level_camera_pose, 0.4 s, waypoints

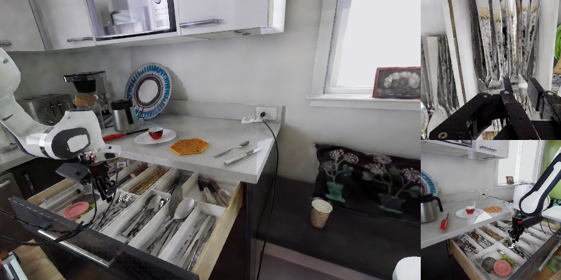R -422 483 637, 0 100 1, -87 -1 50, 26. Camera 412, -2 39 92, 100 6 0
R395621409500600501413499550026

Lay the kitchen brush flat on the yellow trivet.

R372626414498600497418500557026
